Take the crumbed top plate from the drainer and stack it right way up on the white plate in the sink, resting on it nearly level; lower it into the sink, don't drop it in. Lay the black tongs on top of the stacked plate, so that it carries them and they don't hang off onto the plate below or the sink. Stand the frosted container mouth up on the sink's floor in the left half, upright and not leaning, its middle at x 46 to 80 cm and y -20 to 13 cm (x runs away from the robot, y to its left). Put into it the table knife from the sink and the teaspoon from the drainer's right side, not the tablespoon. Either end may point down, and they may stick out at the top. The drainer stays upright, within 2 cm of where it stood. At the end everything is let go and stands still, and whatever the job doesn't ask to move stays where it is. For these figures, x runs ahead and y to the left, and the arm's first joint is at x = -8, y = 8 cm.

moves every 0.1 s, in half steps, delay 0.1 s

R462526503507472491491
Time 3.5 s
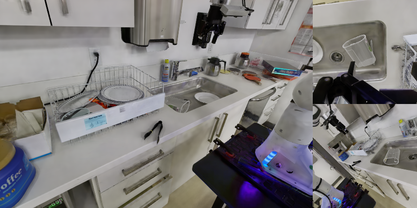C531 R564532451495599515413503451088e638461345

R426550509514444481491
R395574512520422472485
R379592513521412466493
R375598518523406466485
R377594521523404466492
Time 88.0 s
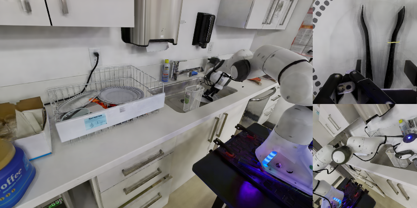C531 R632661563484593532590500544070e626551437

R495514494
R500508496
R502504498
hold
R502496500
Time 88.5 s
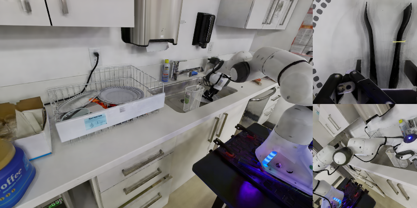C531 R631663562485594530590501544070e626553437

R500496500
hold
hold
hold
hold
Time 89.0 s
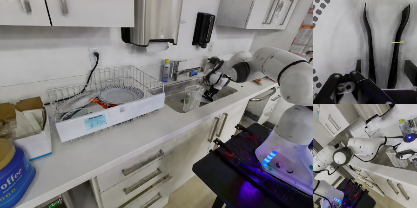C531 R631663562485594530590500544070e626553437

hold
hold
hold
R502504498
R502504498
R502504498
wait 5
R500524500
R500526500
R500526502
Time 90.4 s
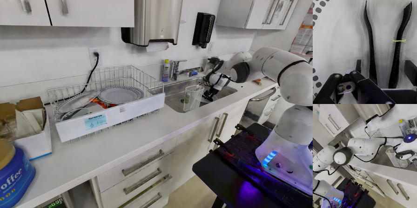C531 R631664562485594530590500544070e626553437

R501520506
R499510510
R499512508
R499516506
R500518504
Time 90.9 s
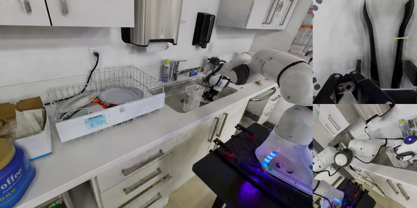C531 R631666562485594530590500544070e626556436

R500516502
R500518500
R502520496
R503520492
R507520487
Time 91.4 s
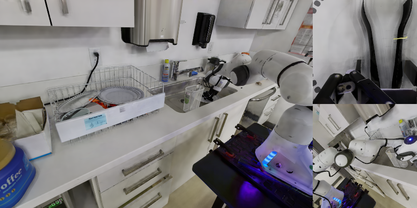C531 R631666562485594531590500544070e627557436

R510522483
R512524479
R516524474
R518524472
R517522468
R513522469
R511524467
R507524469
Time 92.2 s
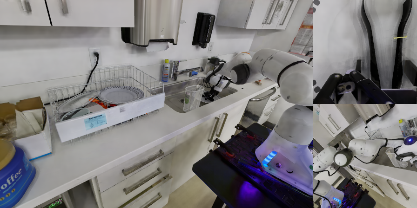C531 R634666562486594531590499543070e627555437

R505524471
R504522474
R502522476
R500500500500500500500
hold
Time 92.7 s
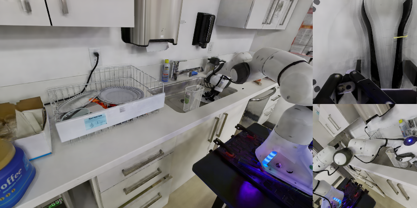C531 R634666561486594531590499543070e626554437

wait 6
R500500496
R499502490
R499502486
R500504480
R500506476
R499506470
R497508472
R496508474
R496508478
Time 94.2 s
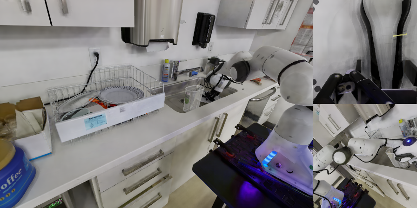C531 R635666560487594532591498542070e626552437

R494510480
R494512482
R494512482
R500500500500500500500
hold
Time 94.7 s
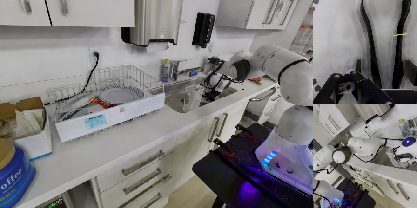C531 R635666559487594532591498542070e625551437

hold
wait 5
R500488500500500500511
R500476500500500500511
R500440498500500500510
R500404496
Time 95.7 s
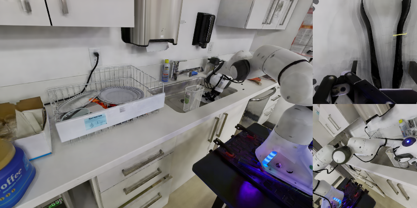C531 R635665560488594532591498542082e625549437

R508374479
R514356459
R524352434
R530354415
R533356403
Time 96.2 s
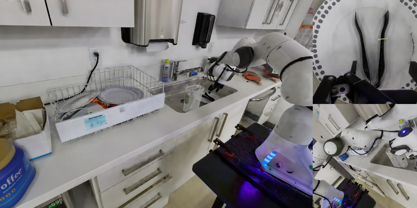C531 R638646559489594533591497541082e623532436

R533358397
R518394416
R502432436
R492466457
R489486473
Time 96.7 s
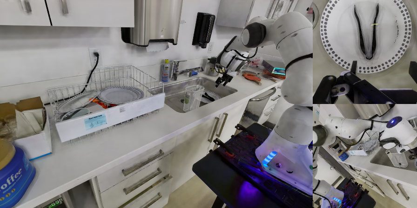C531 R644627548488594532592498540082e623509431

R493492485
R495490494
R500486500
R500484502
R500488502
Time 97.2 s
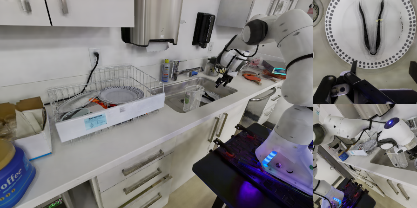C531 R643627545487594531591498542082e623507429

R500494502
hold
R498504502
R498504502
R498504502
R498504504
R500504504
R500504504
R500504504
R500504504
R500504504
R502502504
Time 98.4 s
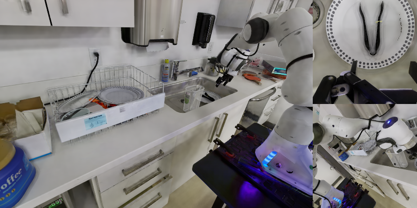C531 R643626545487594532591498542082e623505429

R502502504
R502502504
R502502504
R502500504
R500500504
R500500504
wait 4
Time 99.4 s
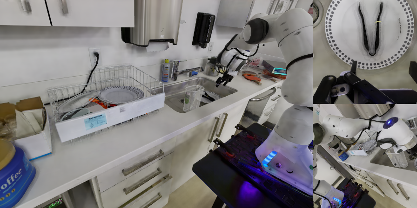C531 R643626546488594532591498542082e623506429

hold
hold
hold
hold
hold
